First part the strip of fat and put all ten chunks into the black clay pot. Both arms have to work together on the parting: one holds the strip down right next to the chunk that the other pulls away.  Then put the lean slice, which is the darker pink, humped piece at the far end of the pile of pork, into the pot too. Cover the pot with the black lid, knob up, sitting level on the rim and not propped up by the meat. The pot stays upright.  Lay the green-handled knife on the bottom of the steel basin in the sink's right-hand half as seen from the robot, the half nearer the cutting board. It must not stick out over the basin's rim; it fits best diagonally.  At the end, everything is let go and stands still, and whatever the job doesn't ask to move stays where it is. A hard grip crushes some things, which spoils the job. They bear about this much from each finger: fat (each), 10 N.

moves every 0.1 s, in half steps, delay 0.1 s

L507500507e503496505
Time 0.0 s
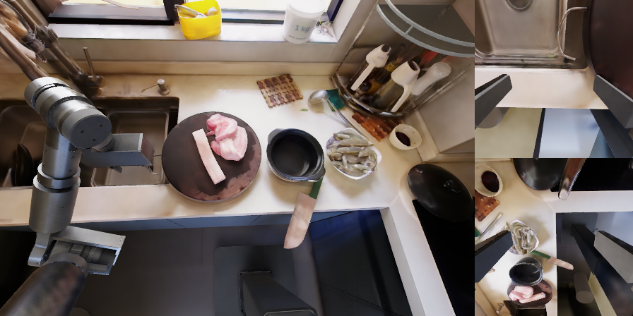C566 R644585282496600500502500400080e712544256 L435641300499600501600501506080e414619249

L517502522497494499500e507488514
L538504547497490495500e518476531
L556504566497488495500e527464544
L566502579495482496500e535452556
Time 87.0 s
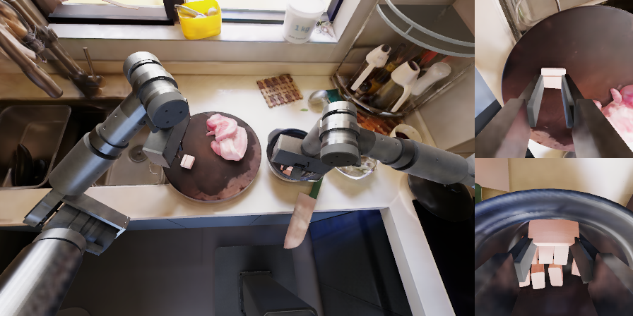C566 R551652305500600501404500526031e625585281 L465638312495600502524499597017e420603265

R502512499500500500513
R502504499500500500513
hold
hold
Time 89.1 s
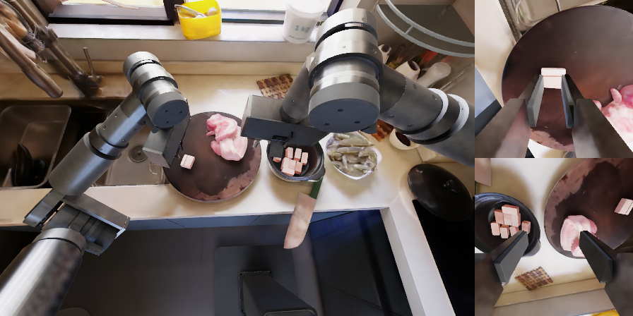C566 R525611306493599511401492509050e603557277 L465638312495600502524499597017e420603265

hold
R498502504e499500498
R489510509504496502500e500502500
R481518518508492504500e503508501
R473528528510490508500e503514501
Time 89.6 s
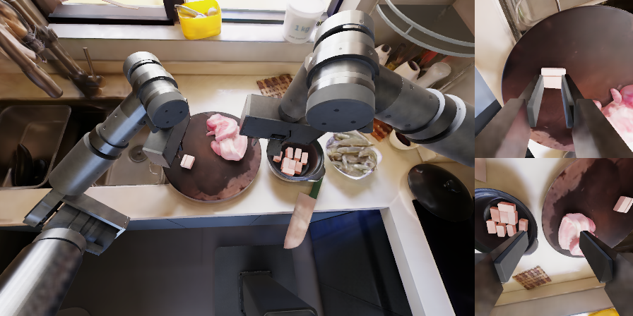C566 R522613309490599514401489506050e603557277 L465638312495600502524499597017e420603265

R464536533514486510500e506518501
R460540538517484511500e507520503
R453544541520480513500e507522503
R451546542523476513500e509524503
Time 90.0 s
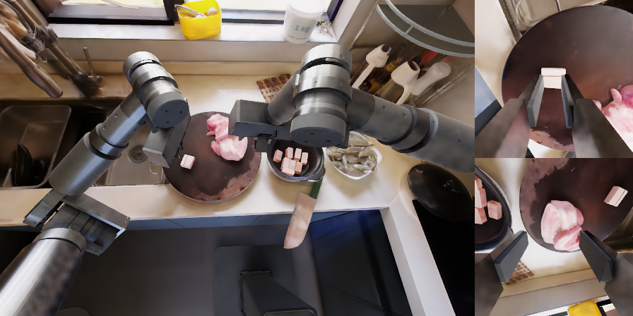C566 R512620318478594525402480492050e604561277 L465638312495600502524499597017e420603265

R449548543525472512500e508526502
R444546539528468513500e506528501
R442544531529466512500e507530500
R442542521529464512500e507530500
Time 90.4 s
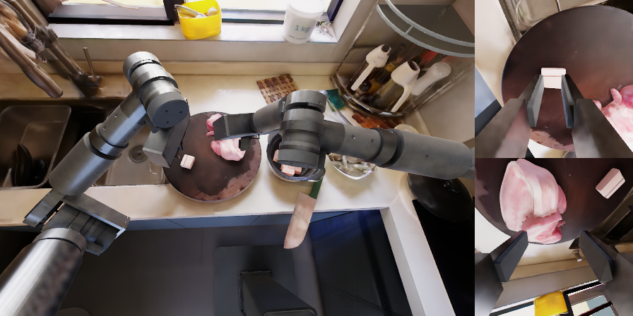C566 R501628325463586535409475467050e605566278 L465638312495600502524499597017e420603265

R442540510529462512500e507528500
R446540502530460509500e507528500
R447536489530458509500e507528500
R450534475528458510500e509526499
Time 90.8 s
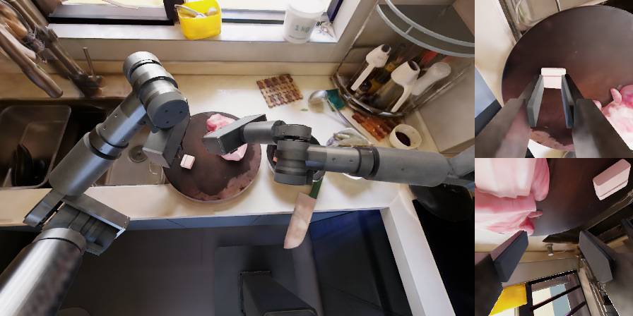C566 R486636327442571540429480432050e607572278 L465638312495600502524499597017e420603265

R456532467527460508500e509526499
R462530460524462508500e506524498
R467528454522464507500e506520498
R476526456519468504500e506518498
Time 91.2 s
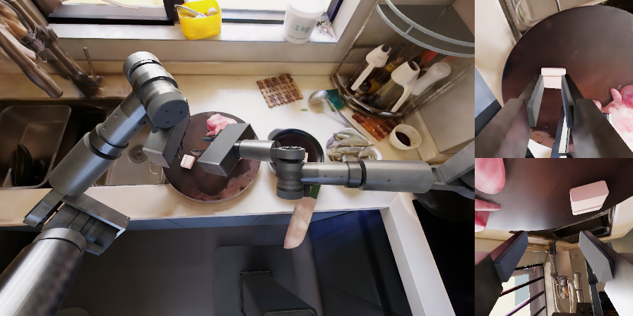C566 R476641318426559533454491411050e609577277 L465638312495600502524499597017e420603265

R481524457515472505500e503516498
R486518461511478505500e504512499
R493514471509484503500e502510499
R496510483506492501500e502506499
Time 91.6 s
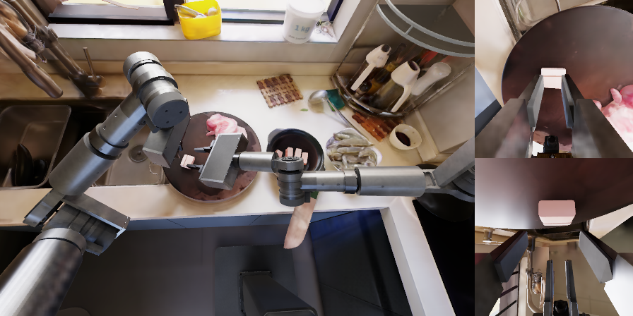C566 R473644311419554525470499405050e610579277 L465638312495600502524499597017e420603265

R498506494e499502498
hold
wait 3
R497504502 L500510500
R493508504500502500500 L500520500500502500500
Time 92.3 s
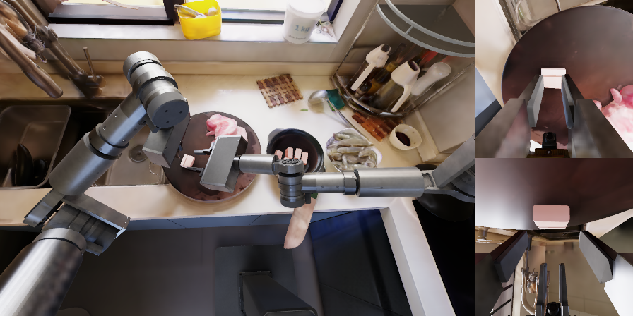C566 R474646311419553525471500404050e609580277 L465638313495600502524499597017e420603264

R492510506 L500524500
R490512499498502501500 L499524498500502500500
R491510501500504500500e492530488 L499524498500504500500
R492512503e494530487 L497524499
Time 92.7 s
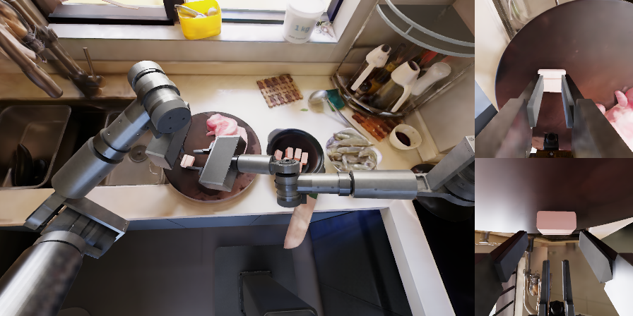C566 R472648311419553526470501405050e608582276 L465642313496600503526498597017e419605263

R491512501 L499524498
R492514503498502501500 L499526498
R493514500 L499526498
R496514501500502500500 L499524498
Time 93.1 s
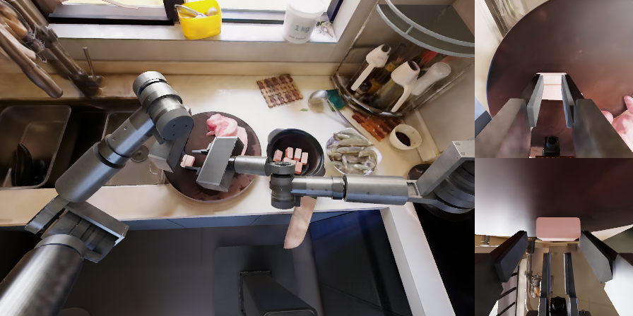C566 R471651312420553527468500405050e606587274 L465647313496600503526498596017e418607262

R497510499500502500494e498524489 L499520498
R496510498500502500494e498524489 L499518498
R497506499498502501484 L499510498
R499502498498500501485 L499504498
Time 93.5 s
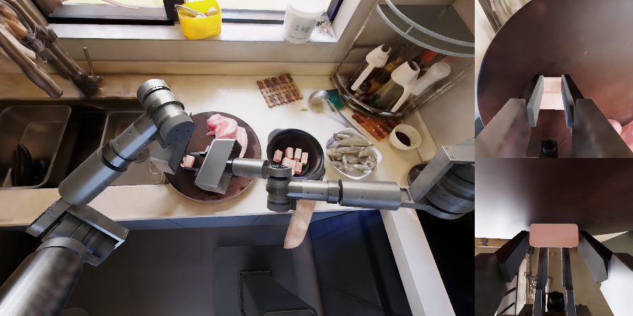C566 R469652312420553528467500406036e605590272 L465651313496600503526498596017e418608260

R501500502500500500494
hold
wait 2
R505500497
R511500495
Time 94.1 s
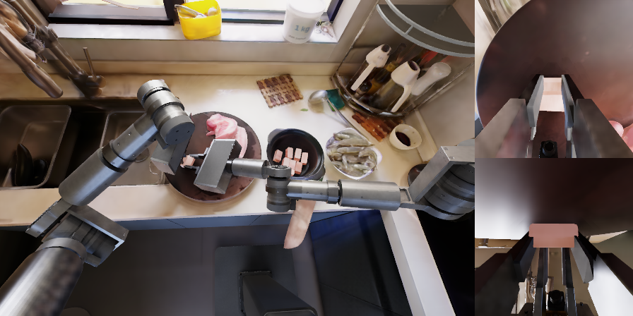C566 R469652311420553528468500405032e606590272 L465651313496600503526498596017e418609260

R520500494
R524498493
R524490496
R521484496e530512506
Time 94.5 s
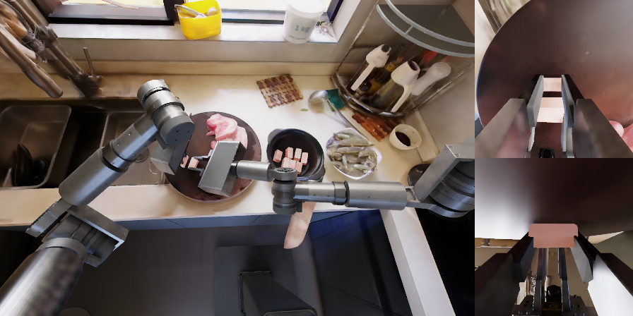C566 R473652309420553527468500405032e611592273 L465651313496600503526498596017e418609260

R518482495e528514506
R518478495
R522462500501496497500 L504484502
R526448507503492493500 L506468506
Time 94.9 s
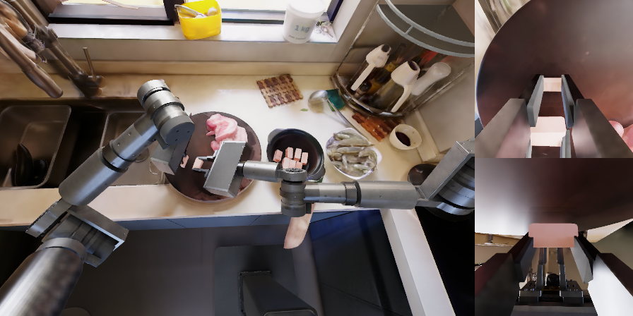C566 R477648308420553527468500405032e616591275 L465651312495600503526499596017e418608261

R530428513509484489500 L504456507
R534418516512476485500e520362537 L502450503
R537412519512474482500 L504448499500502500522
R534410518512474482500 L505450497500502500522
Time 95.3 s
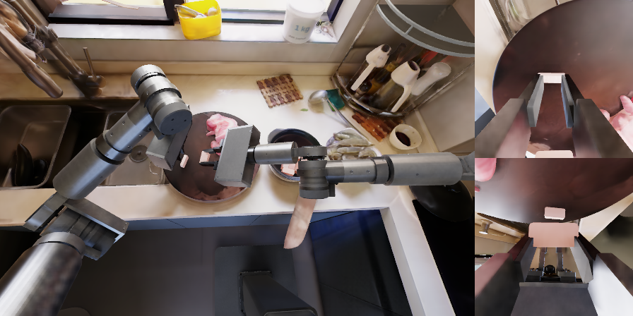C566 R484635309422560518482506402031e620570282 L464643313495600502526500596025e419604263

R528418517512474482500 L506456498502500499520
R524430515509478485500e507460500 L507462500502500499514e494470513
R508456509504488495500e506492501 L503478501e492478510
R499484506 L499492503
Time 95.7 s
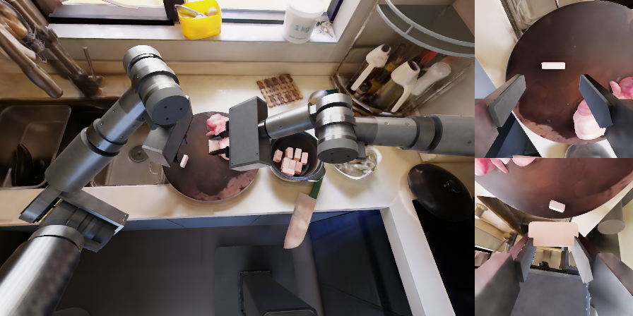C566 R490621311428569509502515401031e621553283 L466634312495600502527499596053e420600266

hold
hold
hold
R503502501502500499500e499496498
R506504506507498496500e499498498
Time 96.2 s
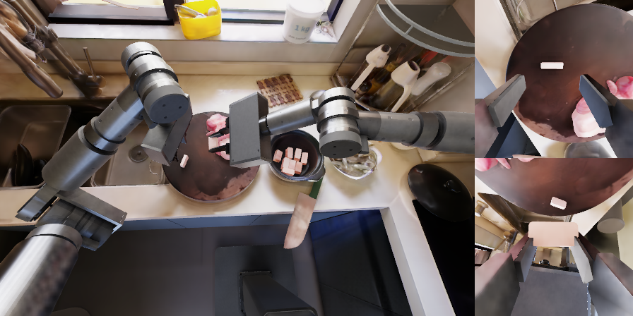C566 R490620311427568508503515401031e621553283 L466633312495600502527499596053e419599267

R515508512511492491500e497502499
R523512516513488487500e500506500
R527514523516486485500e500508500
R536518526519484482500e501508502
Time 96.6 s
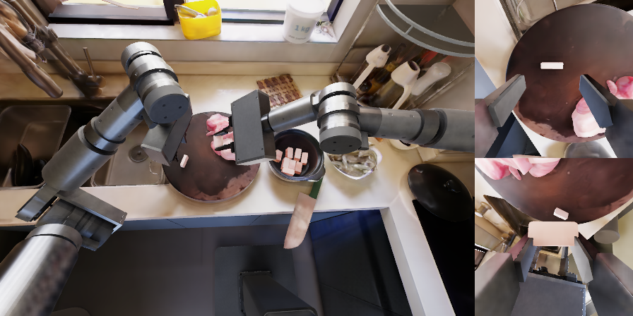C566 R495623315434574510514525404031e621554283 L466633312495600502527499596053e419599267

R543520529520482480500e503508501
R550522532521478477500e501510502
R557522532521474474500e501510502
R564524532520472472500e501512502
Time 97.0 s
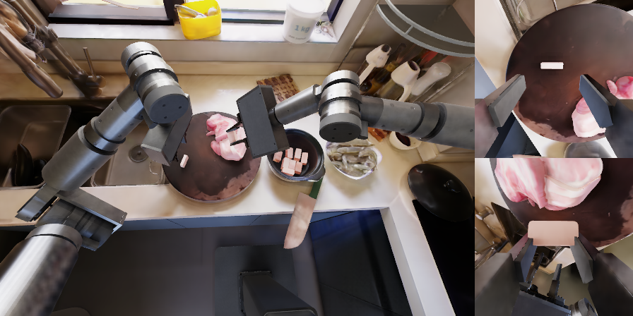C566 R504627321444582513533536412031e621555283 L466633312495600502527499596053e419599267

R570522530516470470500e501512502
R575522527513470470500e500512500
R578520523512470471500e503512501
R580518519509468470500e503512501
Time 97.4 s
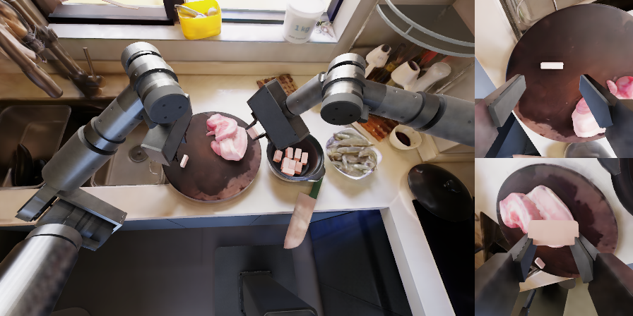C566 R520632327462592513561535429031e621558284 L466633312495600502527499596053e419599267

R579516515506466470500e500512500
R580514509503468472500e500512500
R575512505498470475500e503510501
R572508503496472476500e500510500
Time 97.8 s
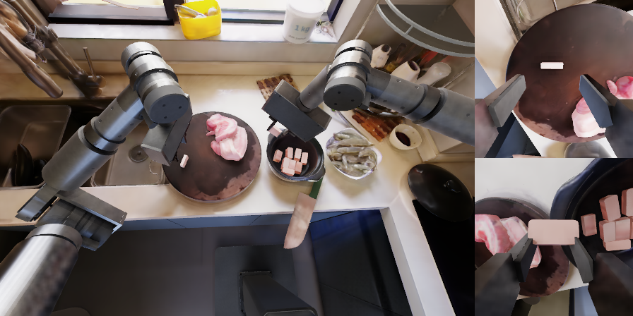C566 R538635330481598509584521449031e622560284 L466633312495600502527499596053e419599267

R567506499496474479500e503510501
R557504496493476483500e503508501
R552504495493480486500e503506501
R540502495495484489500e503506501
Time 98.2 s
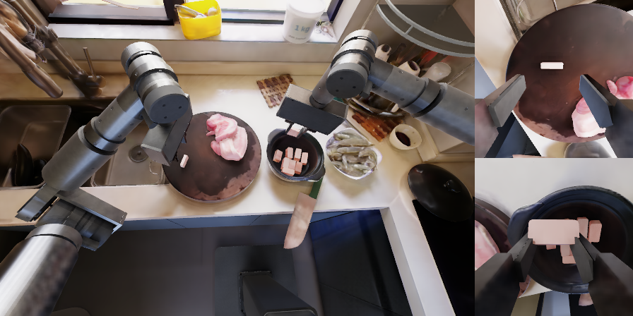C566 R552636330495600503594506467031e622562284 L466633312495600502527499596053e419599267

R529500497494490492500e503504501
R515500497497494495500e500502500
R503500498e503502501
hold
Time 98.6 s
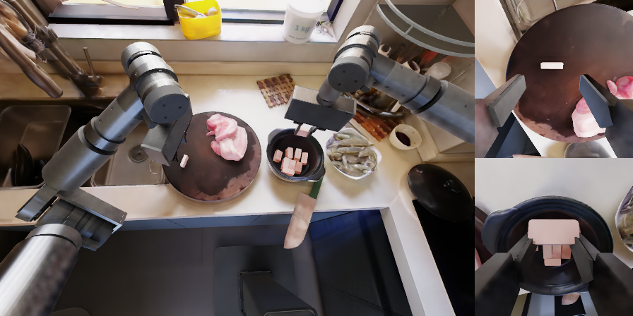C566 R559636330501600500596499473031e622562284 L466633312495600502527499596053e419599267

hold
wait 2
R500510500 L499510498
R501518502 L499520498498500497500
R500524500 L499526498
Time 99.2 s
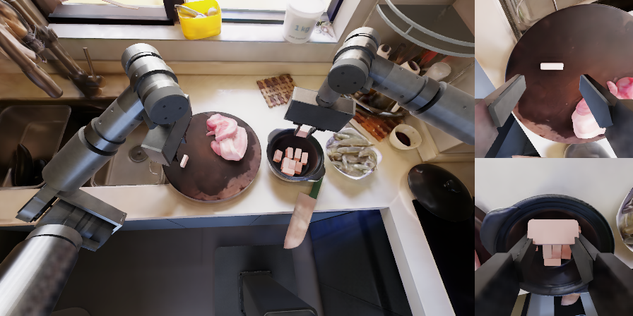C566 R558638330501600500596500474031e622563284 L466635312496600502527499596053e419600266

R500524500 L498526497499500496500
R500524500 L498526497
R499522498 L496526498
R501522497 L499526498499502498500
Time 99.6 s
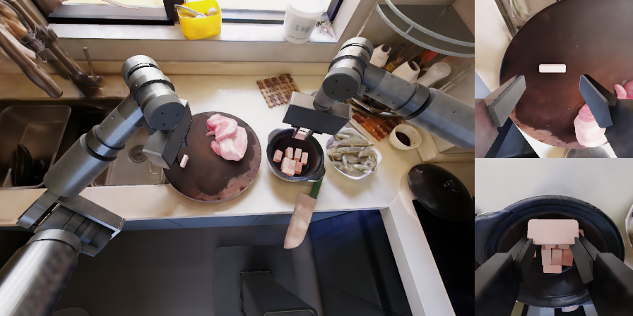C566 R559642330501600500596500473031e622566283 L466640312499600502527499596053e417603264

R502522499 L499526498
R500524500 L498526497
R500524500 L498524497499500498500
R501522497 L499526498
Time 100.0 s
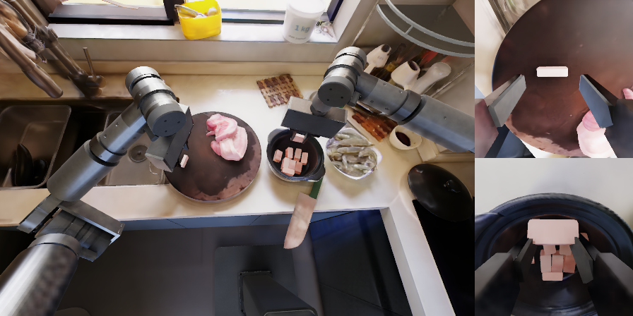C566 R559647330501600500596500473031e622568283 L466645312500600502528498596053e416605262

R501522497 L499526498
R500524500 L499526498
R500524500 L499526498
R499520498 L499522498
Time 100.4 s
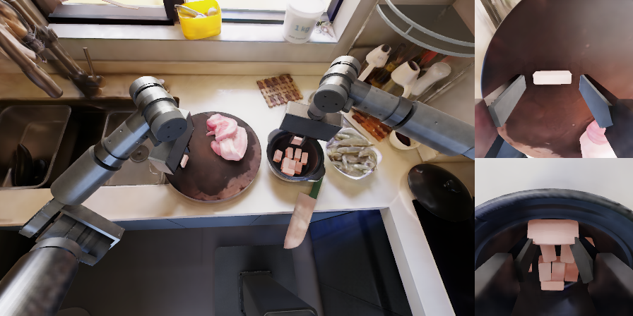C566 R559651330501600500596500473031e621570283 L466650312501600502528498596053e416608260

R501516497 L499518498
R502508499500500500513 L499510498500500500478
R500502500500500500513 L499504498500500500478
L500500500498500501493
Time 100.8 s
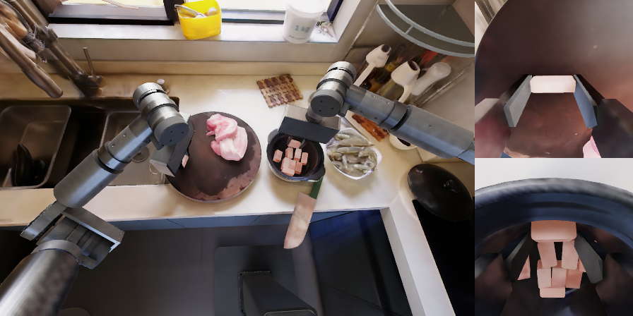C566 R558654330501600500596499473044e621572282 L466653312500600501528498596033e416609259

hold
hold
hold
R500480500 L502484499
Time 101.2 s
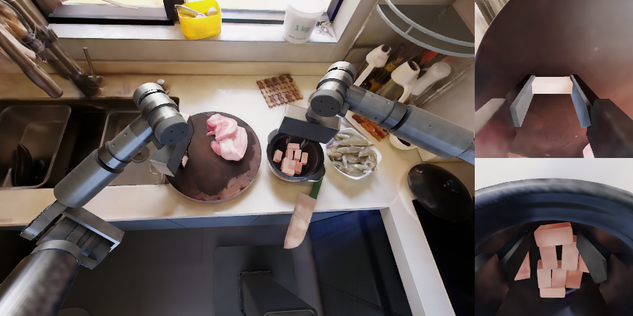C566 R558654330501600500596499473044e621572283 L466653312500600501528499596033e416609259

R499460498 L504468499
R500432486 L517450503
R500412471 L527436504
R511412459504500499500 L537426505
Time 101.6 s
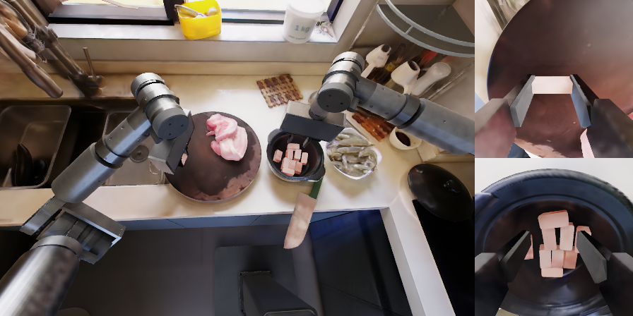C566 R558644326501600500597499474044e623568284 L467646311499600500528500596033e418605262

R520418446507500500500e558476512 L541422504
R525420443507500500500e556476509 L544422505
R524422441506500498500 L545424504
R524422441506500498500 L543426503e525444531
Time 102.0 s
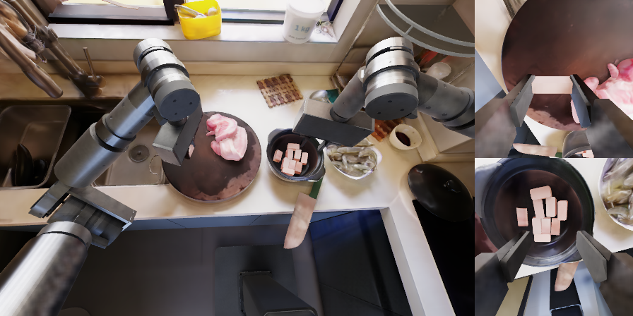C566 R562627314502600503596499473044e634561286 L475631311499600500528500596033e425598269

R524422441506500498500 L540430502e522442529
R517440457 L527444504
R510456472 L524458503
R506478487 L513478501
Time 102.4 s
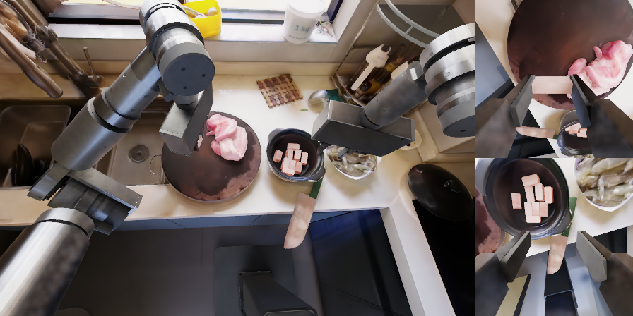C566 R566613303503600506596499473044e639555286 L482618311500600501528499596033e430588274

R502494499 L506492501
hold
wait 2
R505514497504502495500e498508501
R521550488512506485500e488528501
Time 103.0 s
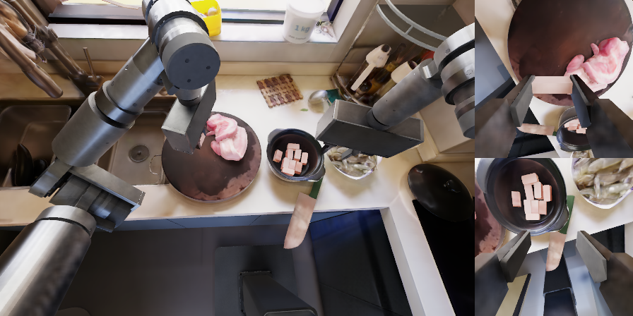C566 R567612302503600507596499473044e640554286 L483616312500600501528499596033e432587275

R537590473521508474500e478556500
R543612457528508470500e468578495
R538614441535504472500e462592489
R527602432538500482500e458596484
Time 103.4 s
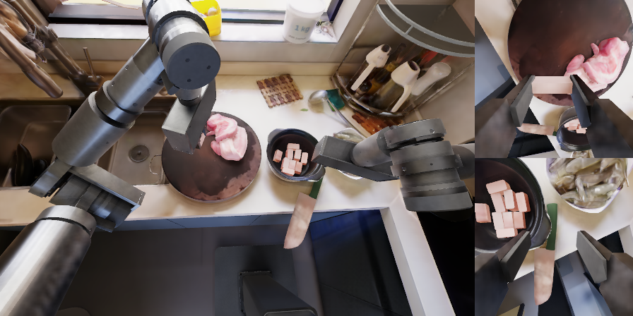C566 R575629298523594525592488463044e636565286 L483616312500600501528499596033e432587275

R513582422539496494500e460592479
R500560421531494503500e465580475
R494540432523492509500e471562478
R494524454512494507500e483538485
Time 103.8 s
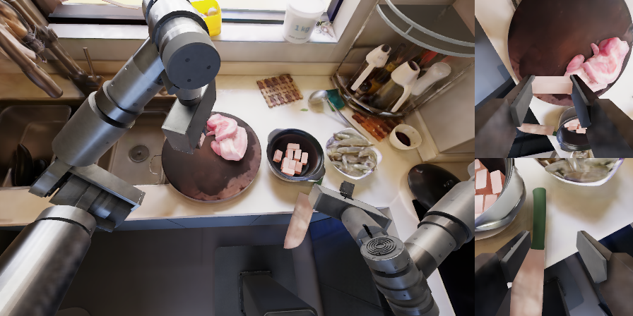C566 R578644284525583550592497460044e628582282 L483616312500600501528499596033e432587275

R497512478e493516493
R501504494
hold
hold
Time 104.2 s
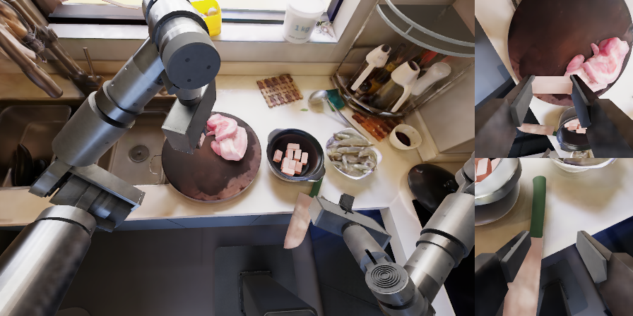C566 R577646279522582554593500462044e626586280 L483616312500600501528499596033e433587275

hold
L521510503501502497500e509506499
L580534512504506492500e540514502
L651560518509512489500e579522503
L709576511516518487500e611526501
L743578498521524484500e630526493
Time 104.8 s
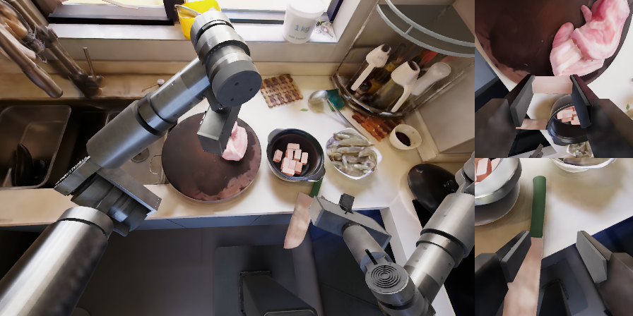C566 R577646279522582554593500462044e626586280 L506624315507600507533491594032e443589275

L749566484522528483500e633522484
L727548470522528483500e623514479
L690526465521524484500e598508478
L616514472511516491500e562504485
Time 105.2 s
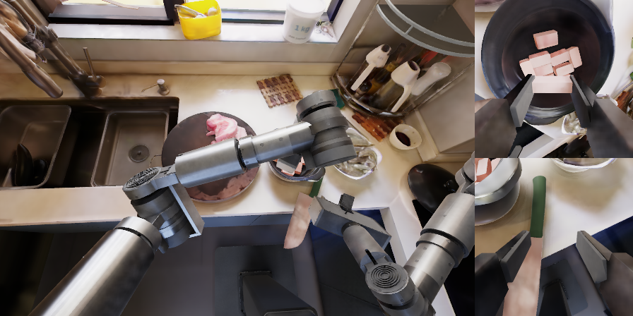C566 R577646279522582554593500462044e626586280 L554636313522595522547470583032e467593273

L544504483503506498500e526500492
L508500494
hold
hold
